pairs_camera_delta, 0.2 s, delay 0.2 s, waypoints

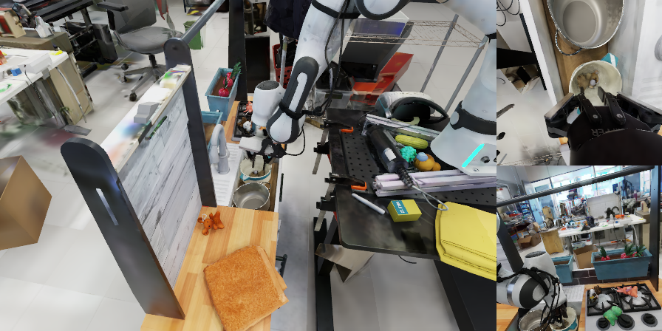R 41 2 1099, -6 73 68, -96 -22 15, 39. Camera 826, 1 -73 -68

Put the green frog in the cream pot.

position x=+1 y=-49 z=-45 rotation rx=+0.4 ry=+0.2 rz=+0.0 grip=+1
